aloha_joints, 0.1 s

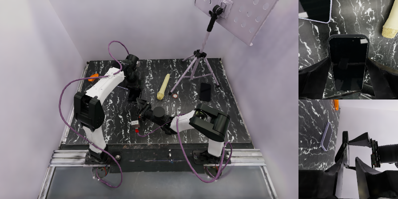R joints 60 108 42 61 4 -92, 287 107 141, 54 84 -10, 2 11 99, 25. L joints -24 109 98 -55 0 -16, 388 123 141, 39 -17 -91, -16 -98 11, 75. Camera -122 23 851, 51 2 -86, 0 -100 -2
[-0.418, 1.895, 1.713, -0.953, -0.008, -0.286, 0.83, 1.053, 1.889, 0.735, 1.069, 0.062, -1.599, 0.27]

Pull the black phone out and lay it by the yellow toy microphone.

[-0.422, 1.894, 1.710, -0.953, 0.006, -0.289, 0.38, 1.052, 1.903, 0.750, 1.079, 0.064, -1.604, 0.27]
